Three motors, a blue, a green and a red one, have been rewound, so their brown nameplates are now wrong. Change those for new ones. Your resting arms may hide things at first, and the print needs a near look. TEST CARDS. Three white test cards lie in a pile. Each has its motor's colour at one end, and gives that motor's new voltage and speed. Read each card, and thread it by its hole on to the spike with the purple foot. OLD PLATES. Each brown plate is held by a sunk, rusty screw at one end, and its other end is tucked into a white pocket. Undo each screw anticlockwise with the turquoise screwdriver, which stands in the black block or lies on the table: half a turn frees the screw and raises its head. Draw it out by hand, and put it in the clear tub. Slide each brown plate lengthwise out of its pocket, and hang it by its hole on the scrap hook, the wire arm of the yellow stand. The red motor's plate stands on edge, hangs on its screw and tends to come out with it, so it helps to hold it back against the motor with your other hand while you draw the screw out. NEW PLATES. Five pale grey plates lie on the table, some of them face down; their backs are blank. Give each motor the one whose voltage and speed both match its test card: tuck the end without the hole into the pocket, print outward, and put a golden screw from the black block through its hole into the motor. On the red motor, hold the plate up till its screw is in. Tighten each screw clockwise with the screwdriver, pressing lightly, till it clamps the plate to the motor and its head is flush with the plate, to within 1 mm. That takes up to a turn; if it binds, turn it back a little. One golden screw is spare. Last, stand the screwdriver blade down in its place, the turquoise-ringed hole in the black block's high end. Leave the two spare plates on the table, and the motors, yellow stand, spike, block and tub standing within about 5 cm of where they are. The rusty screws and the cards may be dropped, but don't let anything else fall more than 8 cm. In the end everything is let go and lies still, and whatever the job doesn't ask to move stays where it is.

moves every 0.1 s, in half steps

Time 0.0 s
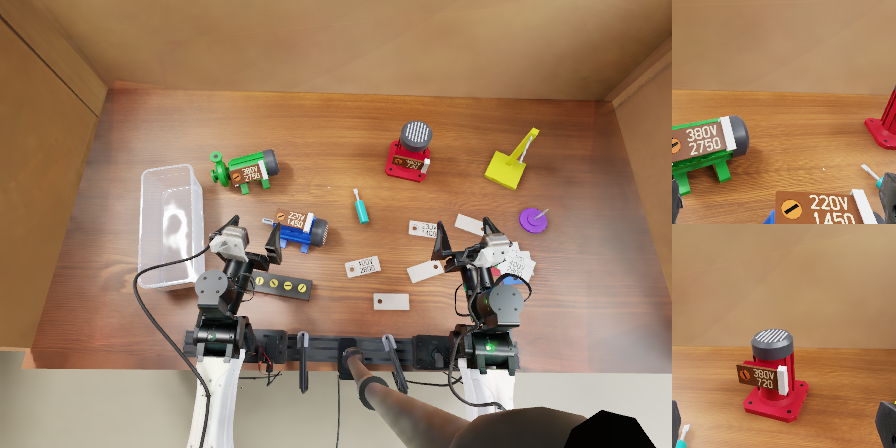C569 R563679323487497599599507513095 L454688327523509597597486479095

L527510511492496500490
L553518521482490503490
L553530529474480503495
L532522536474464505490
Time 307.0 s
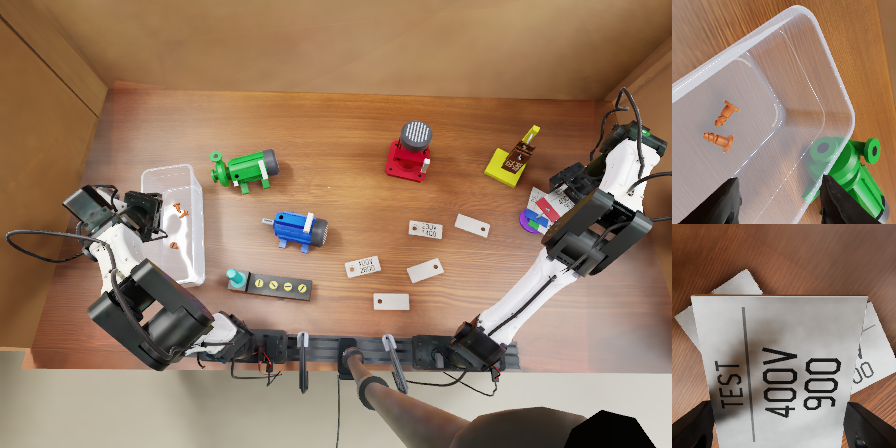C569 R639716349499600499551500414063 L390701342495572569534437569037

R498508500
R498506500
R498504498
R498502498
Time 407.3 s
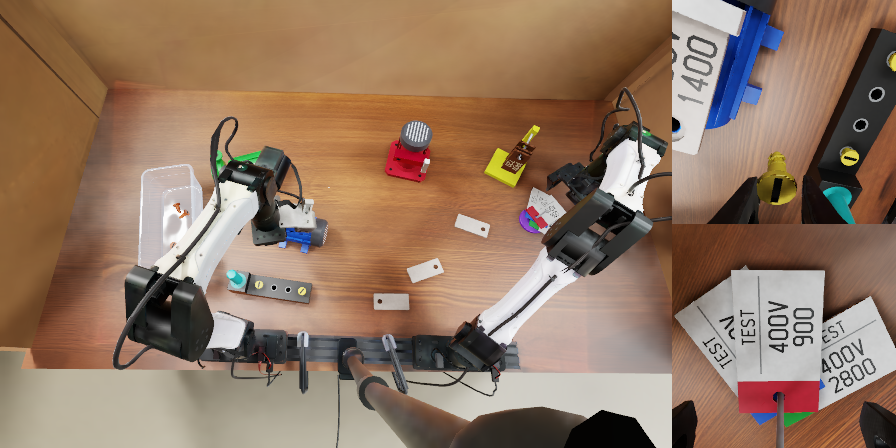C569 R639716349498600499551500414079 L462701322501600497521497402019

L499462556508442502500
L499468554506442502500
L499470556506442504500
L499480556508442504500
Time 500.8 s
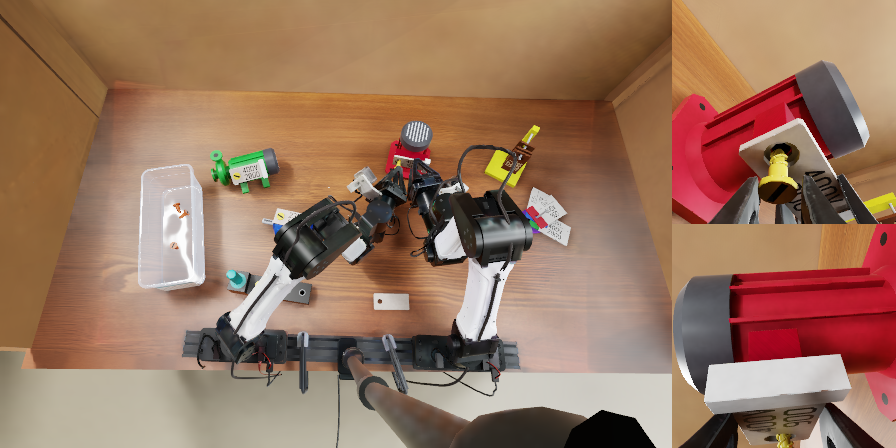C569 R548711375477509597498599490040 L537712372535504594545411487019

L504492506
L504492506
L504492506
L504492506
L504490506
L504488504496502498500
L502484504490502498500
L502484504495500514500
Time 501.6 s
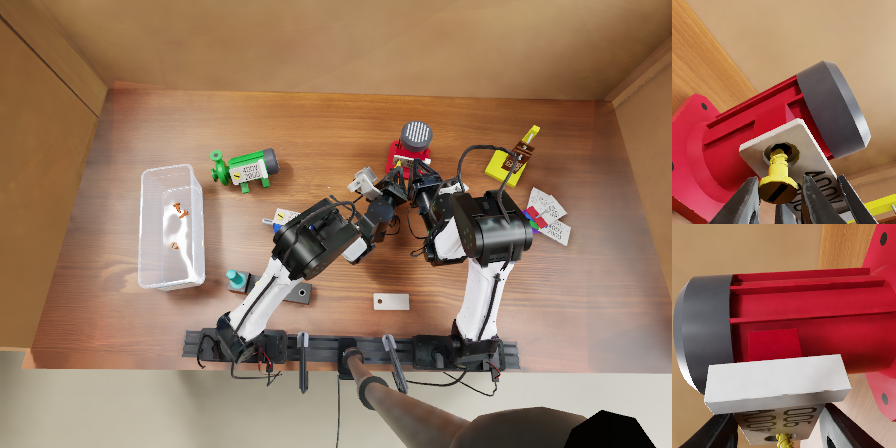C569 R548711375477509597498599490040 L537712372534506594546412489019

L502482504501502528500
L502484506510502540500
L502484506512502547500
L502484508505502520500
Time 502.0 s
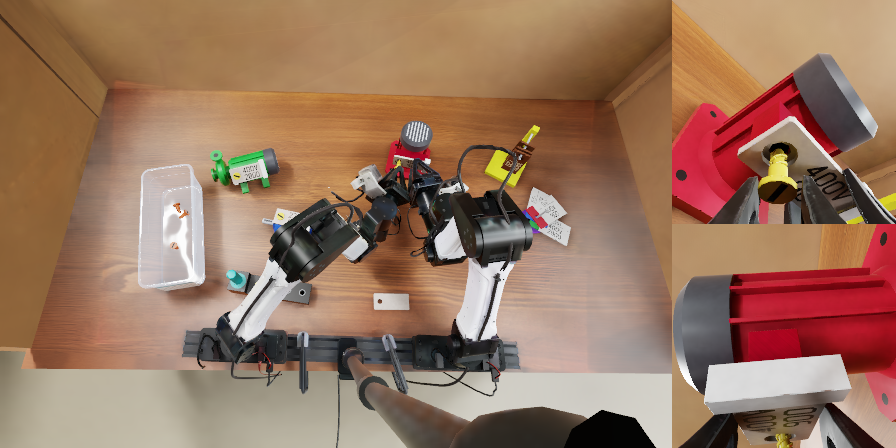C569 R548711375477509597498599490040 L537711372532509594560421487019

L502484508498504490500
L502484510492504466500
L502488510490504454500
L502488510492506462500
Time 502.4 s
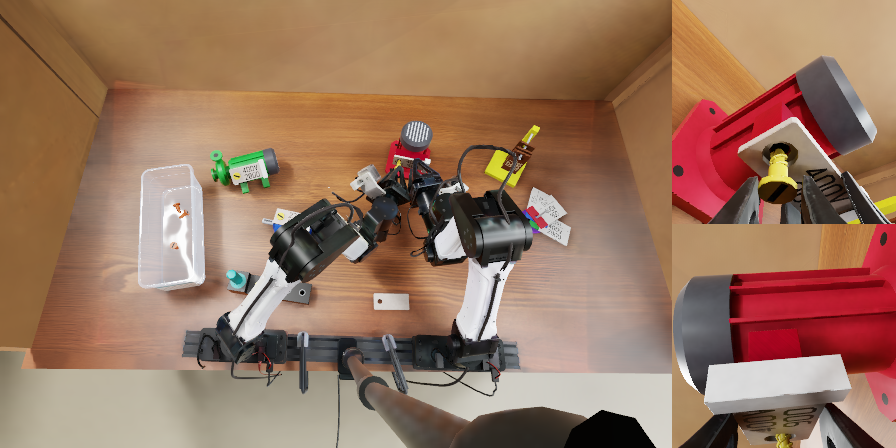C569 R548711375477509597498599490040 L537712372532509594553416490019

L502488510495506472500
L502488510497506484500
L502488510497508488500
L502488510500508490500
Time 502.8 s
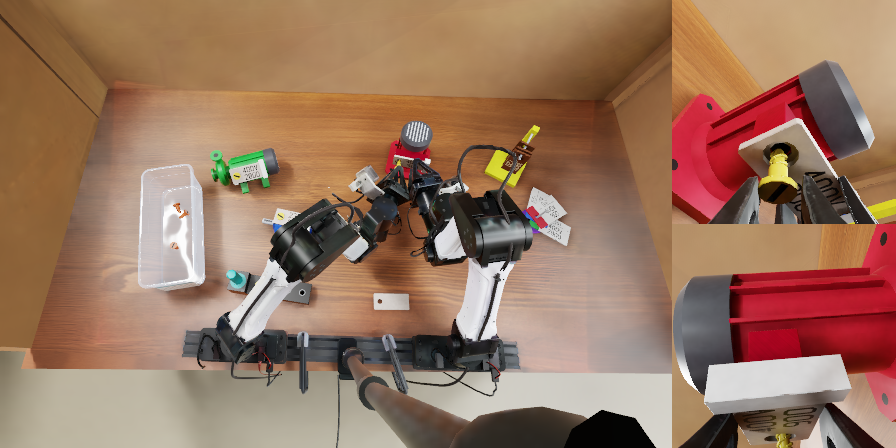C569 R548711375477509597498599490040 L537712372532509594548413492019

L502488510500508492500
L502488510500508492500
L502488510500508492500
L502488510500508492500
L502488510500508492500
L502488510500508492500
L502488510500508494500
L502488510500508494500
L500488508502506494500
L498486504502506494500
L496486506499506478500
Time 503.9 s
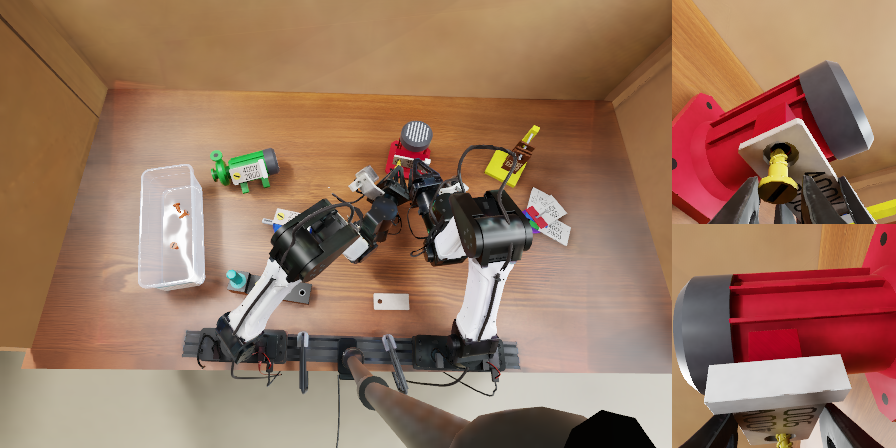C569 R548711375477509597498599490040 L537712372532509594547412492019

L494482506498506462500
L494482506501504478500
L492482506504504504500
L492480508509502524500
